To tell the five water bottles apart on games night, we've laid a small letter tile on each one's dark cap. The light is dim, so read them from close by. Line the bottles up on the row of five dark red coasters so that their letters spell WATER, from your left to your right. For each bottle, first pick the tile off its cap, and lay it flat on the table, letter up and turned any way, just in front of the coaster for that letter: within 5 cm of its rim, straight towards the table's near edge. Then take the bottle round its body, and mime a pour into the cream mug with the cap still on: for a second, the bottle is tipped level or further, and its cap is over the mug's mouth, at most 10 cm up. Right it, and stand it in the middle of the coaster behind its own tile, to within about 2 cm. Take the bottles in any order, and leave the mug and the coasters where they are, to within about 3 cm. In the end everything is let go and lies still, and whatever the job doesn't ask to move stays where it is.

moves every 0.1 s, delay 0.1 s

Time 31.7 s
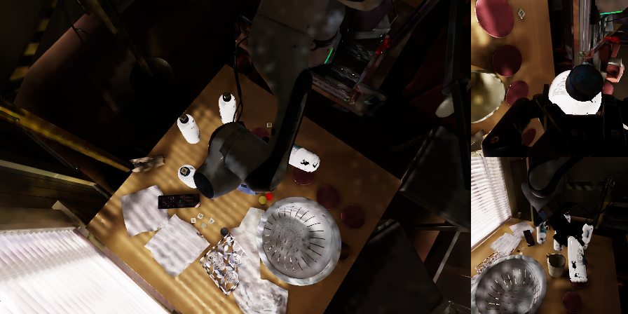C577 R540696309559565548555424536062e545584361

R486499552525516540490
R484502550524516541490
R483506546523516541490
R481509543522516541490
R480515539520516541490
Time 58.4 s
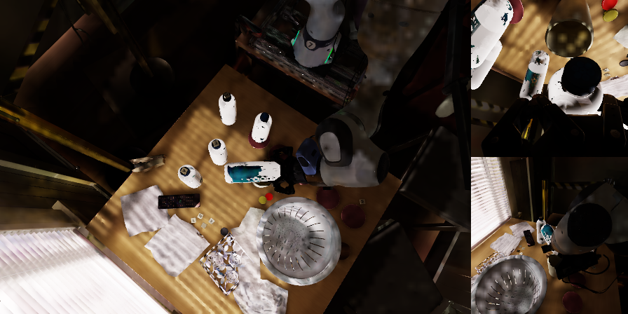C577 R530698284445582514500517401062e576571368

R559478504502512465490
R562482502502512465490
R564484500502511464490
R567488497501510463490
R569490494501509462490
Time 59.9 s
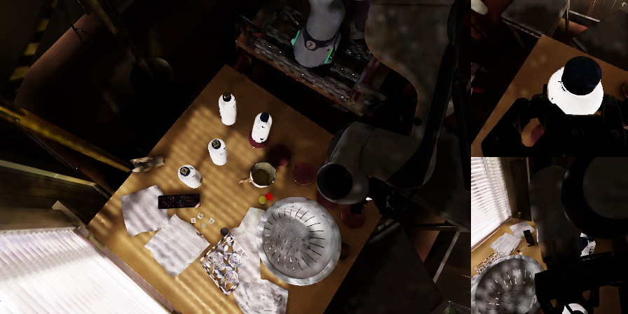C577 R606696264561580502489511401062e573576362

R555539439490503481490
R543542448491503484490
R527540462494503488490
R516537472496503491490
R510527479498503492490
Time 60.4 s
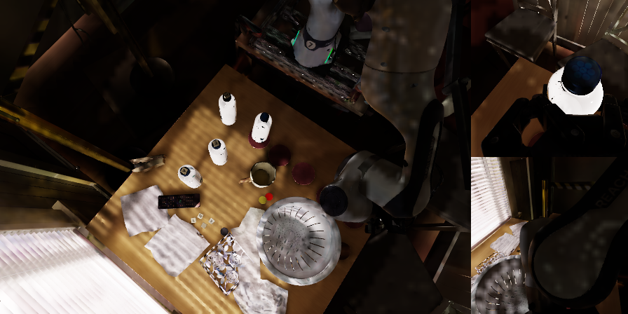C577 R620709252570572495489503401062e573587349

R507519482498503493490
R507510484498503494490
R508504486498503494490
R509501488499503494490
R509501489499503494490
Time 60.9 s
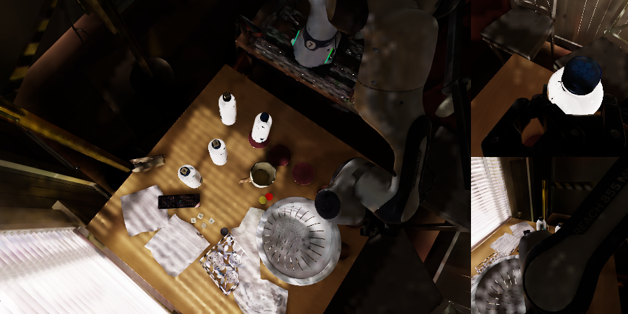C577 R620715250570571494489502401062e572592345

R508501489499503494490
R507502490499503494490
R506502491499502495490
R503503494500501497490
R502502496
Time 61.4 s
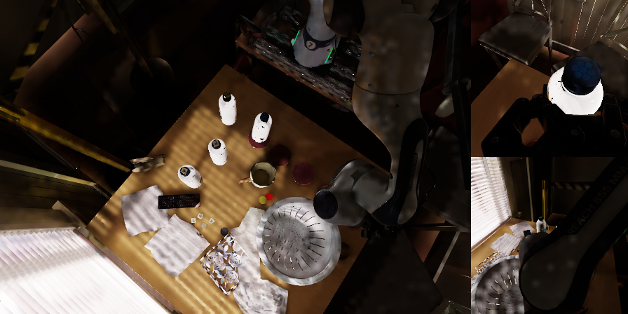C577 R621715248573568492487502401062e572594344

R502500498
R502498500
R501497502
R500498503
R500498503
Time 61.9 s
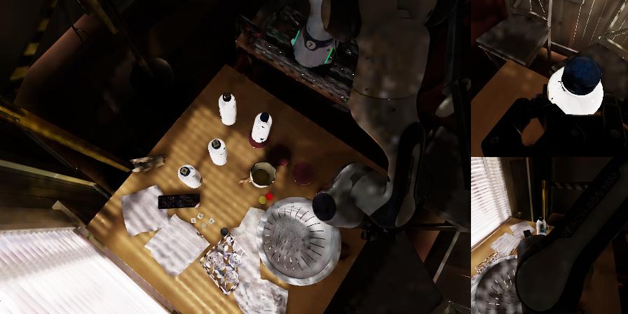C577 R622716246574567492487502401062e571595343

R500498503
R500498503
R500498503
R500498503
R499499503
R499499502
R499499502
R499499502
R499503502
R498507502
R499509502
R499510502
R500511502500500500526
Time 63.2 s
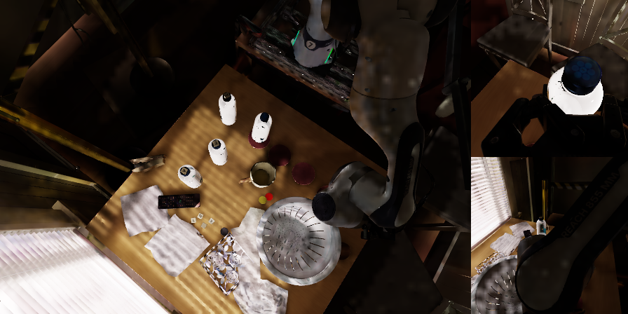C577 R622716247574567492487502401062e571595343

R500511501500500500526
R500509500500500500526
R500508500500500500518
R494499500500500500509
R487491501
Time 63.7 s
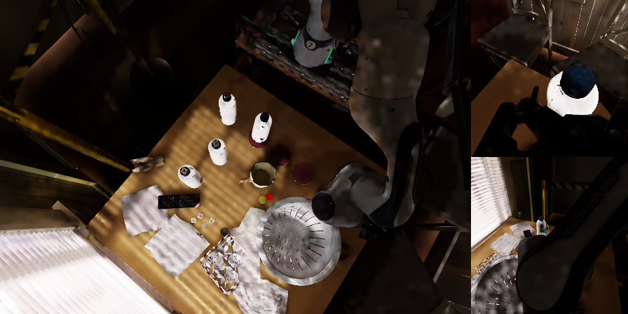C577 R622717247574567492487503401088e571594344

R469482503
R452475506
R433467512499500502500
R421462518499499504500
R414462523500499506500
